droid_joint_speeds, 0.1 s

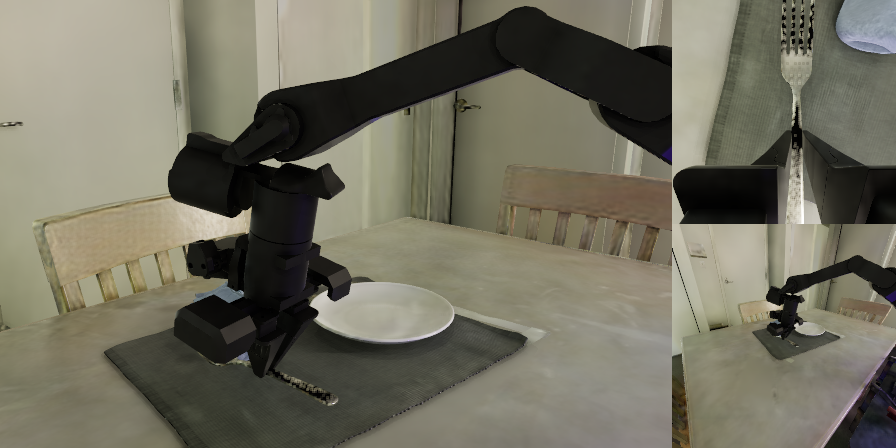R joints 23 139 120 -59 4 15, 482 188 56, 21 0 -98, 12 -99 2, 7. Camera 99 504 320, 65 -72 -24, -74 -67 0

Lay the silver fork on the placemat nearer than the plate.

[0.01, -0.16, -0.14, 0.00, -0.07, -0.46, 1.00]
